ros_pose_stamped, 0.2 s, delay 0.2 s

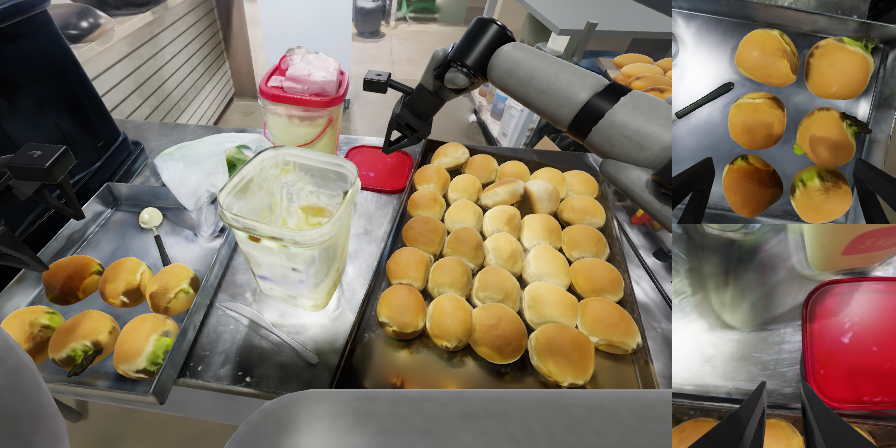R 627 -40 144, 13 46 -88, 96 -27 0, 21. L 353 425 181, 0 -34 -94, -100 -4 1, 87. Base. Camera 65 61 500, 70 0 -71, 0 -100 0
right_pose: {position: {x: 0.6271, y: -0.0399, z: 0.1442}, orientation: {x: -0.772, y: -0.586, z: -0.197, w: 0.147}}
right_gripper: {position: 0.0212}
left_pose: {position: {x: 0.3527, y: 0.4249, z: 0.1812}, orientation: {x: 0.711, y: -0.681, z: 0.121, w: 0.123}}
left_gripper: {position: 0.0874}
base: {forward: 0.0000, left: 0.0000, turn_left: 0.000}

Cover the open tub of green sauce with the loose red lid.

right_pose: {position: {x: 0.6272, y: -0.0399, z: 0.1444}, orientation: {x: -0.772, y: -0.586, z: -0.197, w: 0.148}}
left_pose: {position: {x: 0.3526, y: 0.4252, z: 0.1810}, orientation: {x: 0.712, y: -0.681, z: 0.120, w: 0.123}}
left_gripper: {position: 0.0881}
base: {forward: 0.0125, left: -0.0012, turn_left: 0.015}
